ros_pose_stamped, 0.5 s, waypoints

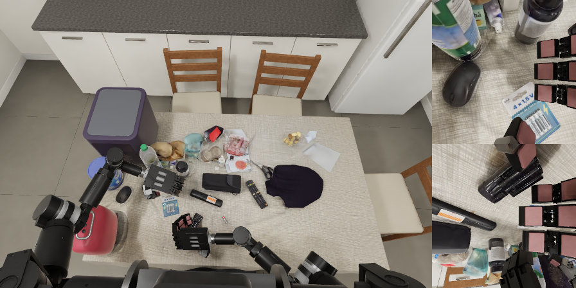R 287 119 53, -15 39 -91, 63 75 22, 27, tips -25 92 160, -29 133 161, -41 135 121, -38 156 97. L 459 269 100, -74 -11 -67, -53 71 46, 54, tips -22 -98 158, -28 -154 168, -32 -174 142, -30 -194 115. Camera 79 -17 1371, 47 1 -88, 3 -100 0
right_pose: {position: {x: 0.2867, y: 0.1186, z: 0.0528}, orientation: {x: -0.316, y: -0.925, z: -0.163, w: 0.135}}
right_gripper: {position: 0.0266}
right_thumb: {thumb_x: -0.0252, thumb_y: 0.0917, thumb_z: 0.1603}
right_index: {index_x: -0.0287, index_y: 0.1328, index_z: 0.1608}
right_middle: {middle_x: -0.0408, middle_y: 0.1348, middle_z: 0.1206}
right_ring: {ring_x: -0.0379, ring_y: 0.1561, ring_z: 0.0972}
left_pose: {position: {x: 0.4591, y: 0.2687, z: 0.0995}, orientation: {x: 0.367, y: -0.836, z: -0.105, w: 0.394}}
left_gripper: {position: 0.0544}
left_thumb: {thumb_x: -0.0225, thumb_y: -0.0982, thumb_z: 0.1579}
left_index: {index_x: -0.0278, index_y: -0.1542, index_z: 0.1678}
left_middle: {middle_x: -0.0317, middle_y: -0.1744, middle_z: 0.1423}
left_ring: {ring_x: -0.0305, ring_y: -0.1937, ring_z: 0.1153}

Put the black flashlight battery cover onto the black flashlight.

right_pose: {position: {x: 0.2877, y: 0.1216, z: 0.0494}, orientation: {x: -0.316, y: -0.925, z: -0.163, w: 0.135}}
right_gripper: {position: 0.0253}
right_thumb: {thumb_x: -0.0259, thumb_y: 0.0918, thumb_z: 0.1598}
right_middle: {middle_x: -0.0406, middle_y: 0.1351, middle_z: 0.1208}
right_ring: {ring_x: -0.0378, ring_y: 0.1562, ring_z: 0.0972}
left_pose: {position: {x: 0.4590, y: 0.2686, z: 0.0996}, orientation: {x: 0.367, y: -0.836, z: -0.105, w: 0.393}}
left_gripper: {position: 0.0537}
left_thumb: {thumb_x: -0.0223, thumb_y: -0.0982, thumb_z: 0.1580}
left_index: {index_x: -0.0282, index_y: -0.1545, index_z: 0.1681}
left_ring: {ring_x: -0.0303, ring_y: -0.1940, ring_z: 0.1154}
